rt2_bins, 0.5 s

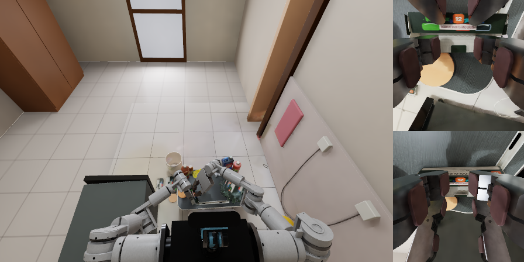R 491 32 52, -12 36 -93, -95 -32 0, 43. L 473 78 50, 6 -17 -98, -94 -34 0, 67. Camera -86 66 1549, 65 -3 -76, -3 -100 2

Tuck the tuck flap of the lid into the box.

0 128 128 128 128 128 128 148 130 129 125 128 128 128 88
